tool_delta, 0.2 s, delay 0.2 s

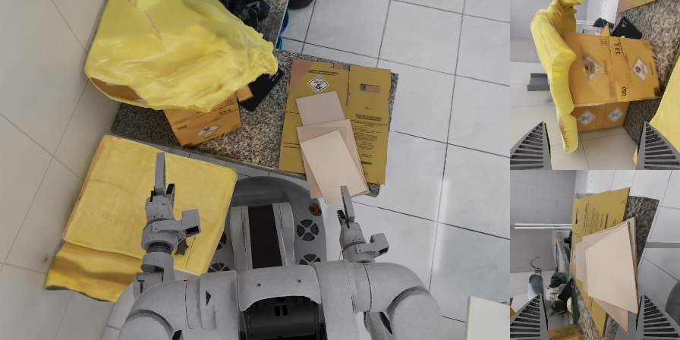R 261 1340 381, -11 36 93, 4 93 -36, 119. L -260 1082 392, -8 35 93, 5 94 -35, 119. Camera 1442, -2 94 34, 100 2 0

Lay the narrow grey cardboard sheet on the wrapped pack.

R499550520515505502500
